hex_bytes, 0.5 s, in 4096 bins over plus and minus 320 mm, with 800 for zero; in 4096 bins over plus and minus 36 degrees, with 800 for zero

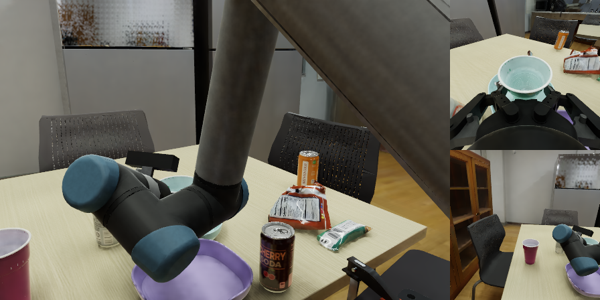R -99 317 643, 28 53 80, 95 -1 -32, 85. Camera 389, 0 28 96, 100 0 0

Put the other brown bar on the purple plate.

84F80463080373F807000
